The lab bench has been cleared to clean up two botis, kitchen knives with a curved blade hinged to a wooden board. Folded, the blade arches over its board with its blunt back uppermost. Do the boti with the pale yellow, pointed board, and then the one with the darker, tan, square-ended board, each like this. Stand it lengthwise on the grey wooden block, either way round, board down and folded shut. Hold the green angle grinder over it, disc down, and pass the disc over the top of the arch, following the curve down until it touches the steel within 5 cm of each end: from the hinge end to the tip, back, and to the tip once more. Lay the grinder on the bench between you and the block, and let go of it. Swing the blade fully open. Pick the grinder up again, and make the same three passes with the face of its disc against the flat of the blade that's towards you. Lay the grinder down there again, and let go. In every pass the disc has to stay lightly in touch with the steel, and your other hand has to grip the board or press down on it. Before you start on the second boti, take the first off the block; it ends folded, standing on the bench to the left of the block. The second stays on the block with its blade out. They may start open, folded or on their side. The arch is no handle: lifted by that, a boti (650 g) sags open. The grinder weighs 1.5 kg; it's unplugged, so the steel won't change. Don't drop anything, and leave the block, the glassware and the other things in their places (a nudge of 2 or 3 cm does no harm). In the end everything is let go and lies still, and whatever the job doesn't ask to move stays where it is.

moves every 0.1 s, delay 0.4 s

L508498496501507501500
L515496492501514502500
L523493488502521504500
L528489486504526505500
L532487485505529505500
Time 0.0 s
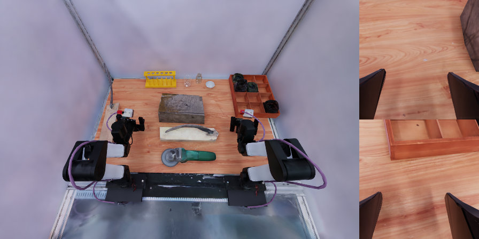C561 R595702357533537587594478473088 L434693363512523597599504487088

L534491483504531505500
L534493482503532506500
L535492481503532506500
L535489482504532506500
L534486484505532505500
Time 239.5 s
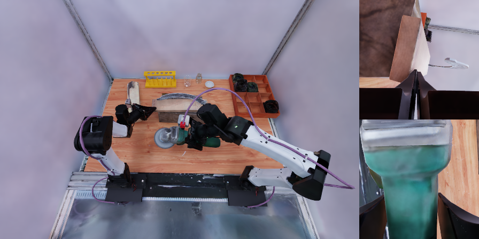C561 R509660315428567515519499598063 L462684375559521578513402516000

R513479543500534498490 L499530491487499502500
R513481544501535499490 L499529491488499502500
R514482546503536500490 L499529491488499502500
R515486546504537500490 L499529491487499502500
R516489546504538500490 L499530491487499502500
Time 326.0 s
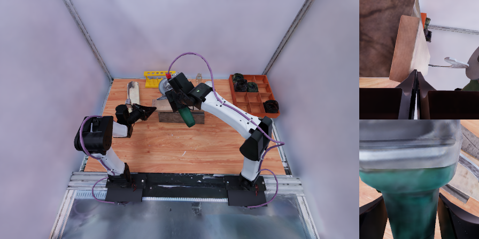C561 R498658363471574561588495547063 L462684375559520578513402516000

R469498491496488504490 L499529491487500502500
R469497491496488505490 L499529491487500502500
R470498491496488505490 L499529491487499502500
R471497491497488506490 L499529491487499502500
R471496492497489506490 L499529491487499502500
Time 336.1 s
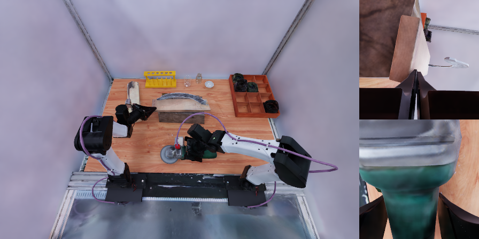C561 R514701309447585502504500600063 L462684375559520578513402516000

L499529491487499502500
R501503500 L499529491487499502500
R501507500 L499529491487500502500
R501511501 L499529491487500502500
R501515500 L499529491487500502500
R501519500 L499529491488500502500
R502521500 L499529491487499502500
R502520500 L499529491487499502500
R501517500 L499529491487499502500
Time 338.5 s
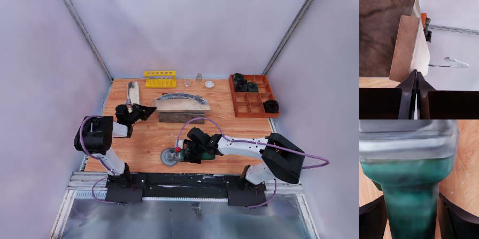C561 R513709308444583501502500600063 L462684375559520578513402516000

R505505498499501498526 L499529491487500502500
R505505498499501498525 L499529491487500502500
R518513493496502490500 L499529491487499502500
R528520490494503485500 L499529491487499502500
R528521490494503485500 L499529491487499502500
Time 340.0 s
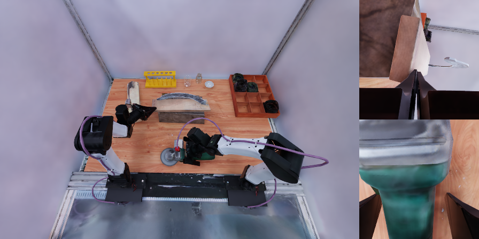C561 R512709309443582502503499600087 L462684375559520578513402516000

R496444500500499519500 L499529491487499502500
R496458497499497516500 L499529491487499502500
R495467496499496513500 L499529491487499502500
R493477496499496509500 L499529491487500502500
R493483497499496507500 L499529491487500502500
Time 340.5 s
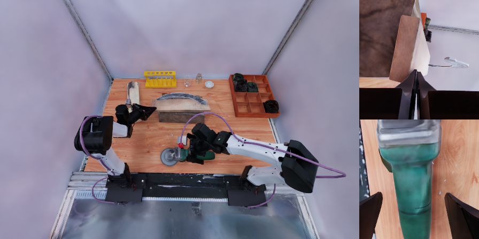C561 R515696309439579504505499600087 L462684375559520578513402516000

R492485499500497506500 L499529491487500502500
R492485500501497506500 L499529491487499502500
R492485501501497506500 L499529491487499502500
R492485501501497506500 L499529491488499502500
R492485502502498506500 L499529491487500502500
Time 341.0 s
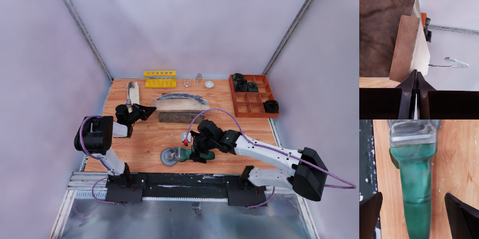C561 R516690308433574502505501600087 L462684375559520578513402516000

R494489501502498505500 L499529491487500502500
R496494501502499503500 L499529491487500502500
R498497501 L499529491487500502500
R498500502 L499529491487499502500
R498500502 L499529491487499502500
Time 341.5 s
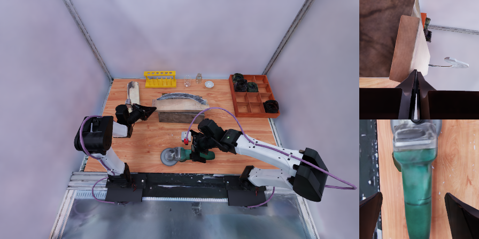C561 R515688308430572501503502600087 L462684375559520578513402516000

R498500502 L499529491487499502500
L499529491487500502500
L499529491487500502500
L499529491487500502500
L499529491487500502500
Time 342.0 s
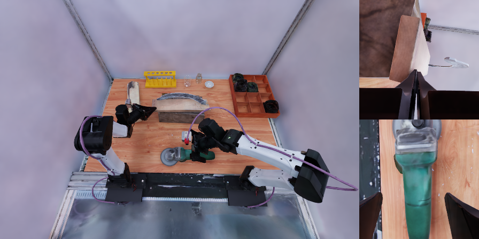C561 R514686308429570501503501600087 L462684375559520578513402516000

R501502500 L499529491488499502500
R501502500 L499529491487499502500
R502502500 L499529491487499502500
R502502500 L499529491487500502500
R502502500 L499529491487500502500
R501502500 L499529491487500502500
R501502500 L499529491487500502500
R501502500 L499529491487499502500
R500516500 L499529491487499502500
R498530500499499500500 L499529491487499502500
R498542500 L499529491487500502500
R499546498 L499529491487500502500
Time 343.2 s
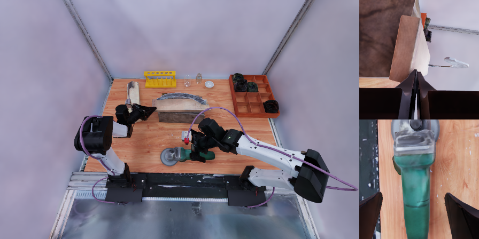C561 R514686308429570502503500600087 L462684375559520578513402516000

R497531499 L499529491487500502500
R494521501502498504500 L499529491487499502500
R494517502502499504500 L499529491487499502500
R497518500501499503500 L499529491487499502500
R499518497 L499529491487500502500
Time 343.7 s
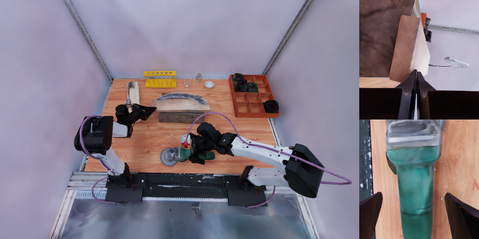C561 R514698308431572500503502600087 L462684375559520578513402516000

R499515497 L499529491487500502500
R499511497 L499529491487500502500
R500512497 L499529491487500502500
R502513497 L499529491487499502500
R502512496 L499529491488499502500
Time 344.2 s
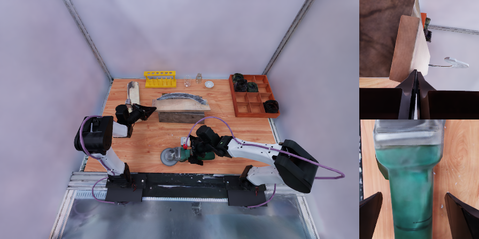C561 R513703309429570502502500600087 L462684375559520578513402516000

R503513495 L499529491487499502500
R502513495 L499529491487500502500
R502512495 L499529491487500502500
R503510495 L499529491488500502500
R503507495 L499529491487500502500
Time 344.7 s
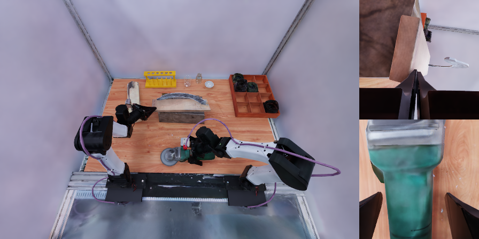C561 R512706309428570502502499600087 L462684375559520578513402516000

R503505495 L499529491487499502500
R503506494 L499529491487499502500
R503506494 L499529491487499502500
R503505495 L499529491487500502500
R502503496 L499529491487500502500
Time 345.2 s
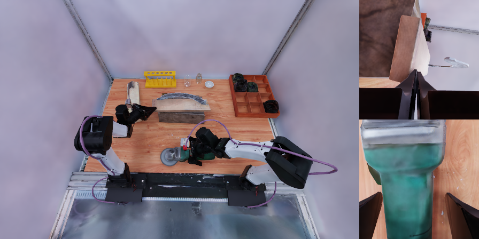C561 R512708310428569502502499600087 L462684375559520578513402516000

R500501497 L499529491487500502500
R500500498 L499529491487499502500
R499500498 L499529491487499502500
L499529491487499502500
L499529491487500502500
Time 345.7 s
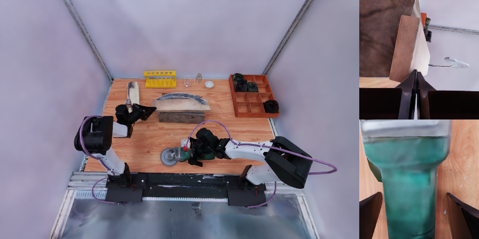C561 R513709309429570502502500600087 L462684375559520578513402516000

L499529491487500502500
R500501500500500500460 L499528491488500502500
R500502500500500500460 L499529491487500502500
R500502500500500500460 L499529491487499502500
R501502500499500500460 L499529491487499502500
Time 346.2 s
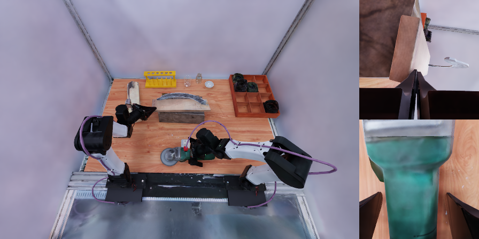C561 R513709308428570501502501600087 L462684375559520578513402516000

R491486505502499505460 L499529491487499502500
R482471509505498510460 L499529491487500502500
R473447512508496515490 L499529491487500502500
R466424515511495520490 L499529491487500502500
R466425515511496520490 L499529491487500502500
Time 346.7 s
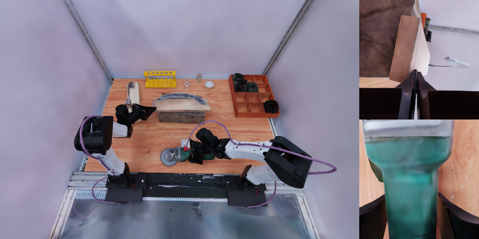C561 R513709308428570501502500600062 L462684375559520578513402516000

R464426517512496522490 L499529491488499502500
R459428522514496524490 L499529491488499502500
R455428525515496526490 L498529491487499502500
R455428526515496526490 L499529491487500502500
R455428526515496526490 L499529491487500502500
R454429526515496526490 L499529491487500502500
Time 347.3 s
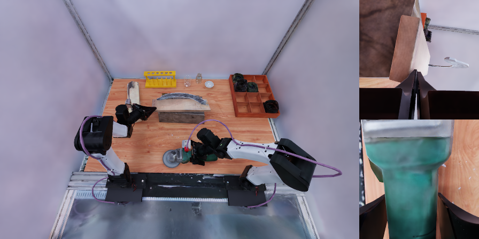C561 R516708306432573498502504600062 L462684375559520578513402516000

R454432525515496526490 L499529491487500502500
R458440523514496524490 L499529491487499502500
R461427520514496524490 L498529491487499502500
R465417518514496524490 L499529491487499502500
R473432515512497519490 L499529491487500502500
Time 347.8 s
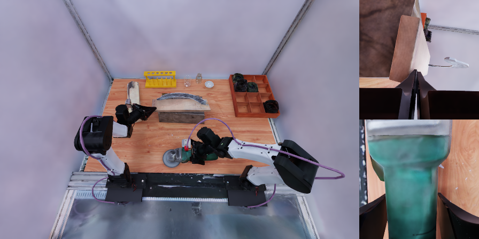C561 R515704307430571499501503600062 L462684375559520578513402516000

R486434510508499511490 L499529491487500502500
R497441504503501503490 L499529491487500502500
R509460500499503494490 L499528491488500502500
R513474500498504491490 L499529491487499502500
R512488502498505491490 L499529491487499502500
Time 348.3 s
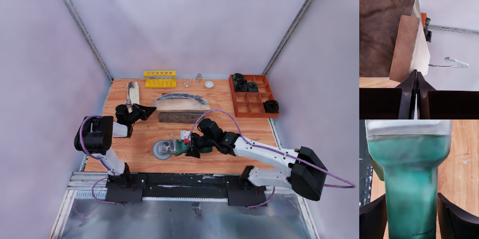C561 R505683311417555502497492600062 L462684375559520578513402516000

R511501504499505490490 L499529491487499502500
R509507507500506491490 L499529491487500502500
R506507510501506492490 L499529491487500502500
R503505513503506494490 L499529491487500502500
R501503514504505495490 L499529491487500502500
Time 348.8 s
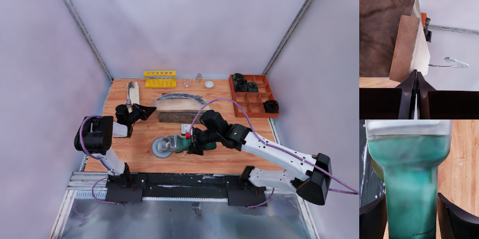C561 R508669308420560499496498600062 L462684375559520578513402516000

R498502515504505496490 L499529491487499502500
R497501516505505497490 L499529491487499502500
R496502516505504498490 L499529491487499502500
R495502516505504498490 L499529491487500502500
R494502516505504499490 L499529491487500502500
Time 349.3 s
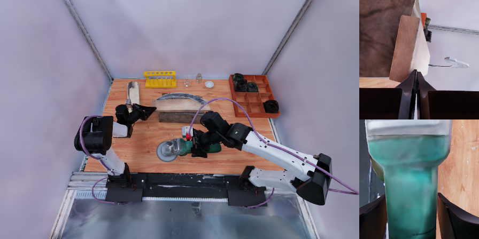C561 R513671306426567496498504600062 L462684375559520578513402516000

R494502516505504499490 L499529491487500502500
R494502516505504499490 L499529491487500502500
R494502513504503500490 L499529491488499502500
R494499510504502501490 L499529491487499502500
R495496506503501502490 L499529491487499502500
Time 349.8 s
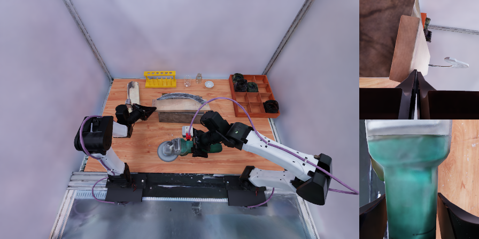C561 R513671306427568497499503600062 L462684375559520578513402516000

R495495504503500503490 L499529491487500502500
R495495503502499503490 L499529491487500502500
R495495502502499503490 L499529491487500502500
R495495502502499503490 L499529491487499502500
R495483511502505504490 L499529491487499502500
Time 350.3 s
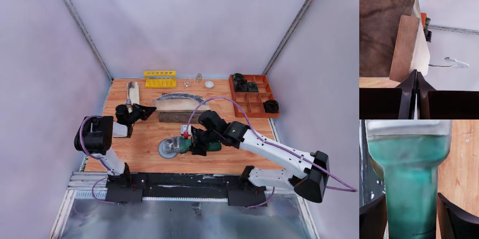C561 R513673309430571501502501600062 L462684375559520578513402516000

R495472520503511504490 L499529491487499502500
R495455532503519505490 L499529491487500502500
R496446541503525504490 L499529491487500502500
R500446546502530503490 L499529491487500502500
R504450548502533502490 L499529491487500502500
R508460546500534500490 L499529491487499502500
R510467545499535499490 L499529491487499502500
R511474544499535499490 L499529491487499502500
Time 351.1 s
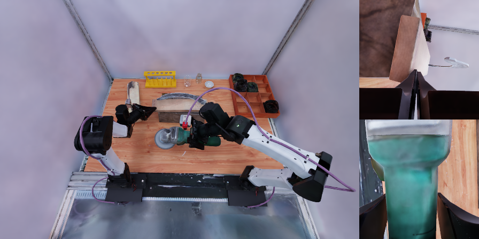C561 R510659316426567512515498599062 L462684375559520578513402516000

R511477546500536500490 L499529491487500502500
R512480546502537500490 L499529491487500502500
R513481547503538500490 L499529491487500502500
R514484547504539500490 L499529491487500502500
R515486547505540501490 L499529491487499502500
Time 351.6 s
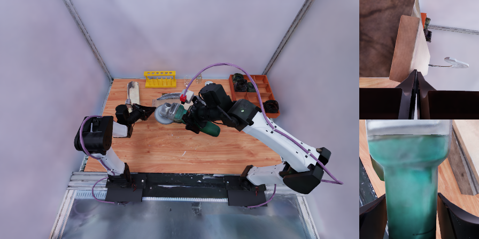C561 R509643329433566535546499589062 L462684375559520578513402516000

R516489546506540500490 L499529491487499502500
R518491545506541500490 L499529491487499502500
R520492545507539499490 L499529491487500502500
R522493545508538498490 L499529491487500502500
R523495542509532497490 L499529491487500502500
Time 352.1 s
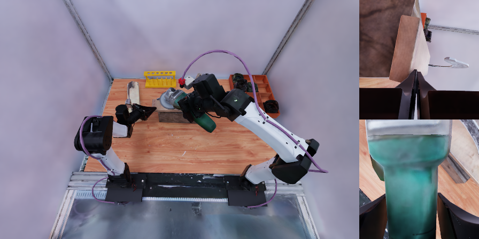C561 R509640340449569551572502569062 L462684375559520578513402516000

R524495539509528497490 L499529491487500502500
R526495536510524497490 L499529491487499502500
R526493532511521496490 L499529491487499502500
R525491529512518496490 L499529491487499502500
R522490528512516496490 L499529491487500502500
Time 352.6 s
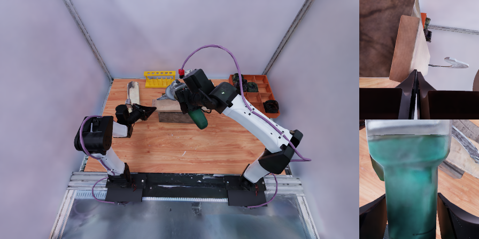C561 R508642349465571561588504546062 L462684375559520578513402516000

R521491528513514496490 L499529491487500502500
R520492530513514496490 L499529491487500502500
R519493531513514497490 L499529491487500502500
R518493530513513497490 L499529491487499502500
R518493527512513496490 L499529491487499502500
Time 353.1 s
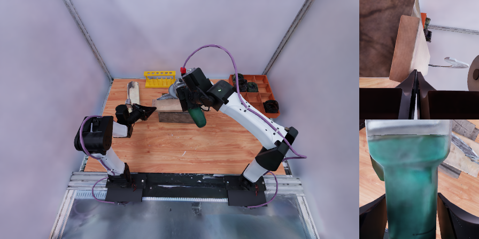C561 R510645353470573562592504540062 L462684375559520578513402516000

R518493524512512496490 L499529491487499502500
R518493522512512495490 L499529491487500502500
R518492521512512495490 L499529491487500502500
R518492521512512496490 L499529491487500502500
R518492521512512496490 L499529491487499502500
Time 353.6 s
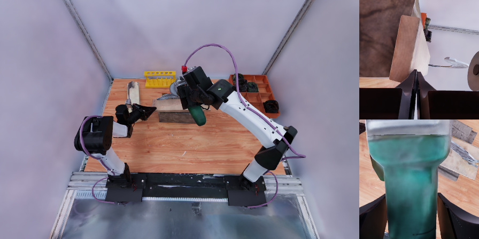C561 R510645356471572563592505538062 L462684375559520578513402516000

R517492520511511496490 L499529491487499502500
R515491519511510497490 L499529491487499502500
R512487517511509498490 L499529491487500502500
R508485515510507499490 L499529491487500502500
R505484513510506501490 L499529491487500502500
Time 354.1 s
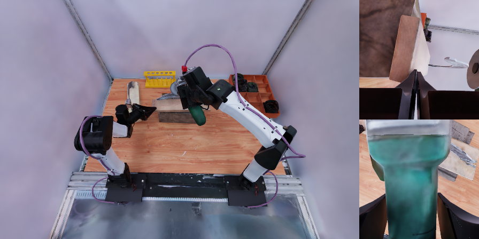C561 R511646357473572564593503536062 L462684375559520578513402516000

R502483511509504502490 L499529491487500502500
R500484510508503503490 L499529491487499502500
R497485508507502503490 L499529491487499502500
R495486507506501504490 L499529491487499502500
R494486506506500505490 L499529491487500502500
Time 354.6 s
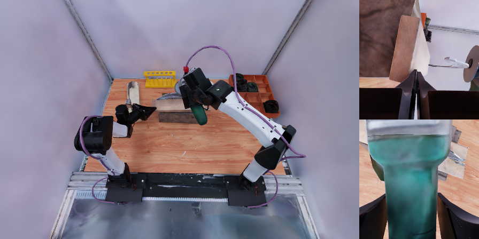C561 R515647359480571568595497531062 L462684375559520578513402516000

R494487506505500505490 L499529491487500502500
R493487506505500505490 L499529491487500502500
R492490506505500505490 L499529491487500502500
R491492507504500504490 L499529491487499502500
R492494508504500504490 L499529491487499502500
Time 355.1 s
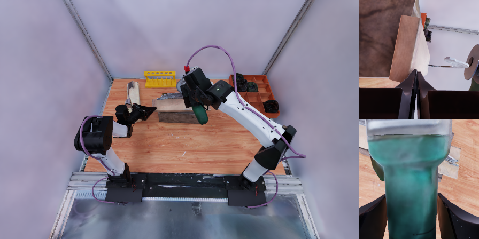C561 R517646360483570570596495528062 L462684375559520578513402516000

R492494508503500504490 L499529491487499502500
R493498508503500504490 L499529491488500502500
R493502508503500504490 L499529491487500502500
R493506508502500503490 L499529491487500502500
R493509508502500503490 L499529491487500502500
R495511507501500503490 L499529491487499502500
R495512508502500503490 L499529491487499502500
R495511508502501503490 L499529491488499502500
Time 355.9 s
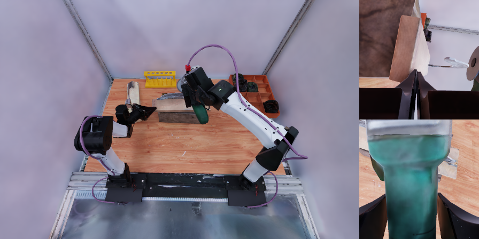C561 R517645360483569571596495528062 L462684375559520578513402516000

R496509508502501504490 L499529491487500502500
R496507508502501504490 L499529491487500502500
R496507508502501504490 L499529491487500502500
R497508508502501504490 L499529491487500502500
R498512506501501503490 L499529491487499502500
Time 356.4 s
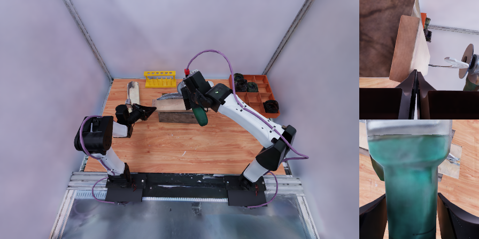C561 R517651360485571569596494528062 L462684375559520578513402516000

R499513505 L499529491487499502500
R502513504500502502490 L499529491487499502500
R506514504499503501490 L499529491487500502500
R510515503499505501490 L499529491487500502500
R511515503498505500490 L499529491487500502500
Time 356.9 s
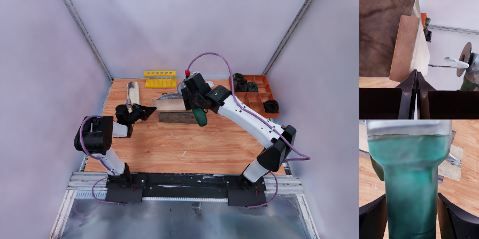C561 R517653361484569570596495527062 L462684375559520579513402516000

R514516502498506500490 L499529491487500502500
R516516501497507499490 L499529491487499502500
R517517500497507499490 L499529491487499502500
R519518500497508498490 L499529491487499502500
R520518499497508498490 L499529491487500502500
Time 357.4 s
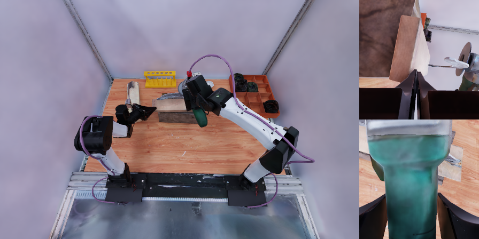C561 R518654361483568572597496526062 L462684375559520578513402516000

R521519499497508497490 L499529491487500502500
R521520499497509497490 L499529491487500502500
R521520500497509496490 L499529491487500502500
R518519501497508496490 L499529491487499502500
R518521501497508496490 L498529492487499502500
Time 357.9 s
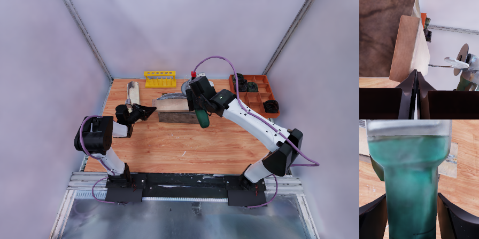C561 R522654360485567573598498521063 L462684375559520578513402516000

R519522500497508496490 L499529491487499502500
R521523499497508496490 L499529491487500502500
R520523498496508496490 L499529491487500502500
R519524498496507497490 L499529491487500502500
R517524498496507497490 L499529491487500502500
